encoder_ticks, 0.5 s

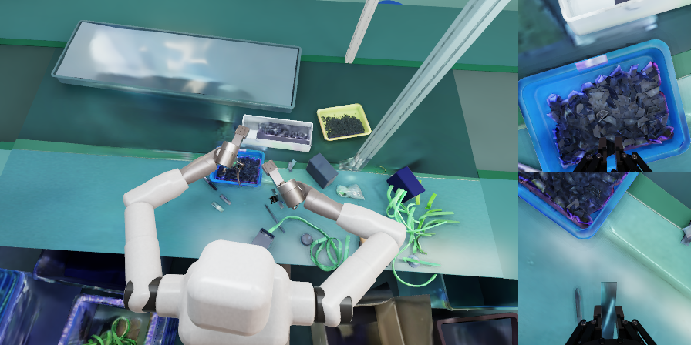R joints 71 46 -91 -109 122 50 -54, 395 -113 75, 24 14 -96, 52 -85 0, 16. L joints -71 21 82 -74 -130 52 61, 527 67 78, 26 -9 -96, -32 -95 0, 9. Camera 23 -46 1250, 38 1 -93, 6 -100 1
2855,2573,1007,803,3432,2611,1434,16,1241,2287,2984,1204,567,2641,2747,9

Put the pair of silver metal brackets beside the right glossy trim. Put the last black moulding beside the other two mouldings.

2858,2369,991,857,3414,2662,1439,1,1248,2588,3024,921,614,2647,2658,3
